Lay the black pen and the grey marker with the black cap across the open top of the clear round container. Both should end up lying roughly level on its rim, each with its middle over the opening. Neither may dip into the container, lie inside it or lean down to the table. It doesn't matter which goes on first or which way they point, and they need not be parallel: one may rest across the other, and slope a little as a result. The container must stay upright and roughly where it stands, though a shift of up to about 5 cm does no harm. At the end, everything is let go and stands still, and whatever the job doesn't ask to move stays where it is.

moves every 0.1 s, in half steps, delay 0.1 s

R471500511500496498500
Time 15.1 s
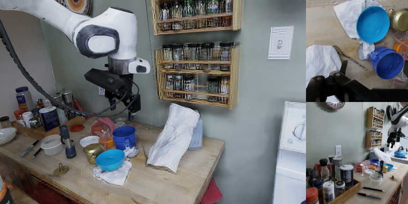C520 R468570420483597517424476561087e389459344

R445500522498492498500
R429500527499490496500
R417496530499490494493
R413494530500490492493
R409492527500490492495
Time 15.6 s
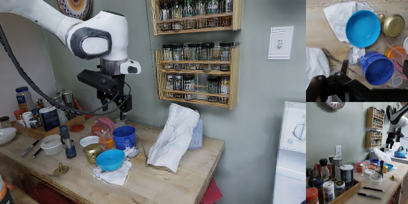C520 R458571425482597515421477556083e387459342

R409492527500490492500
R409494525500490492500
R411494525500490490500
R411496525500490490493
R411496525500490490493
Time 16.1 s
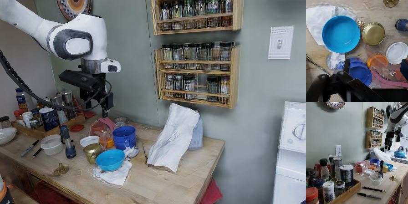C520 R441571432484598512416480550079e382460338

R411496525500490492494
R413496528500490492500
R413496530502490492500
R412496532502492492500
R410496531501492494493
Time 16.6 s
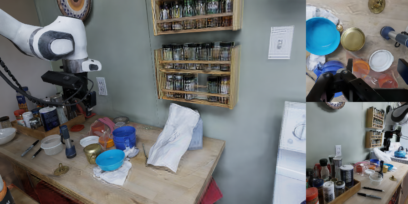C520 R424571438487599508411485543072e380460335

R408496533503492494493
R408496533503492496495
R408498533503492496500
R408500535503490496500
R409502535500490498500
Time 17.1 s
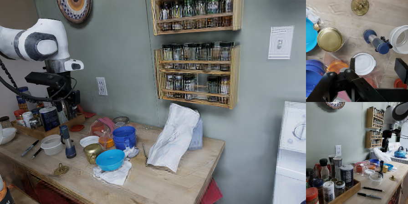C520 R407572444490599507407489535065e379461335

R409504537500492498493
R408508541500492498493
R410508545500492498495
R409510547498490500500
R409512549498490500500
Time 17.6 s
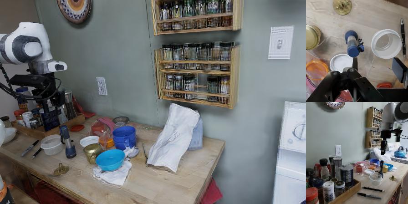C520 R390573449493600506404492528058e378460337

R408514551498490500500
R406520551498492500492
R407522549498492500492
R409524549498490500495
R411528550496490497500
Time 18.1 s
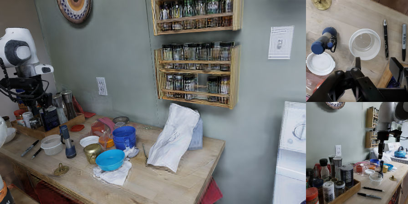C520 R373576456495600504402494520050e379459346

R413532550496490497500
R415534550497490495500
R417540549497490495493
R419544549497488495493
R424544546497490495495
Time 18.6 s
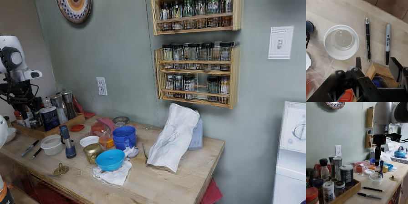C520 R356582462497600502401497512046e379459358

R443534540498492498500
R452532535
R461528531500496498500
R466524528500496498500
R466522526500496498500
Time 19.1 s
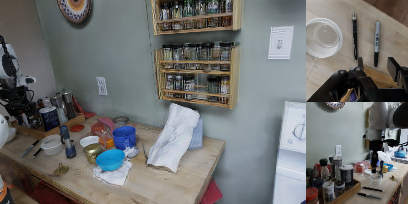C520 R347589466499600501400498507044e380461370

R471518523
R475514522500498498500
R478512520
R480510518500498498500
R480510518
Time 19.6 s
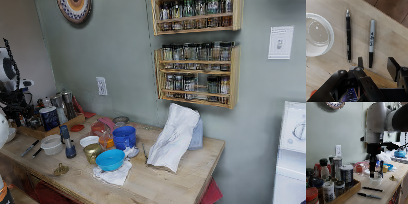C520 R342593468499600500400499505044e380463376

R480510517500498498500
R485506515
R489504514
R493500513
R496498511
